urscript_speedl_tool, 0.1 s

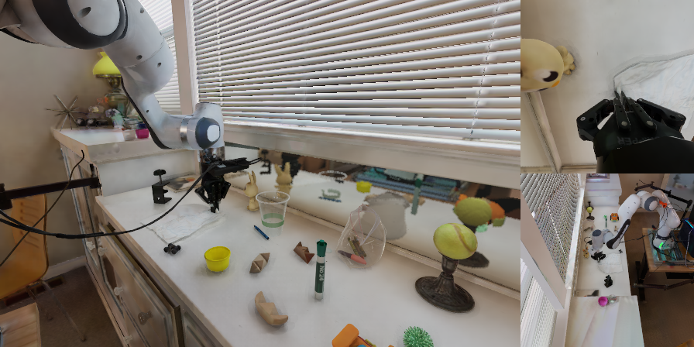R -160 350 811, 0 100 1, -71 0 -70, 9. Camera 366, 0 27 96, 100 2 0

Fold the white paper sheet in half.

speedl(in_tool([0.000, 0.001, -0.119, 0.00, 0.00, 0.00]), a=5)
rq_move(255)
